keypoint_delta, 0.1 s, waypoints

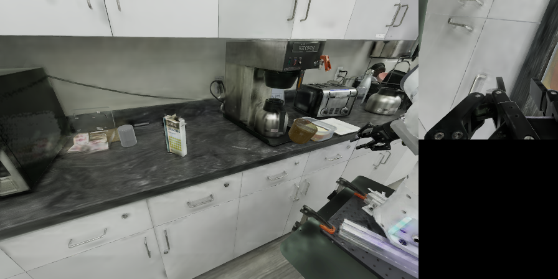R 668 390 660, -47 75 47, -58 -66 47, 36. Camera 619, 0 48 88, 100 1 0

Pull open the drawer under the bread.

R523556484516497517537503527
